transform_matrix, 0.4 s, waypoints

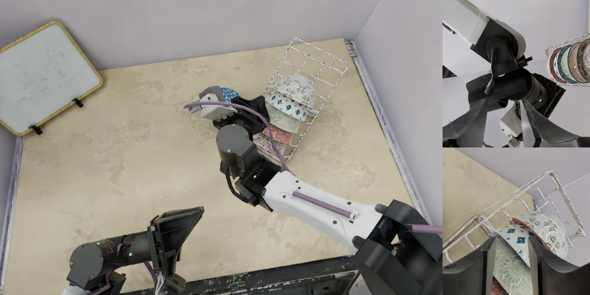R 459 -137 200, 95 -28 -10, -11 -64 76, 31. L 209 26 224, 3 -100 8, 34 -7 -94, 32. Camera 143 -16 738, 36 -4 -93, -15 -99 -1
right matrix: 0.279 -0.112 0.954 0.459 0.713 -0.641 -0.284 -0.137 0.643 0.759 -0.099 0.200; gripper: 0.031
left matrix: -0.939 0.344 0.030 0.209 -0.056 -0.067 -0.996 0.026 -0.340 -0.937 0.082 0.224; gripper: 0.032

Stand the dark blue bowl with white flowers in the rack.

right matrix: 0.322 -0.343 0.882 0.474 0.363 -0.816 -0.450 -0.121 0.875 0.465 -0.138 0.206; gripper: 0.032
left matrix: -0.939 0.342 0.030 0.209 -0.055 -0.065 -0.996 0.026 -0.338 -0.938 0.080 0.224
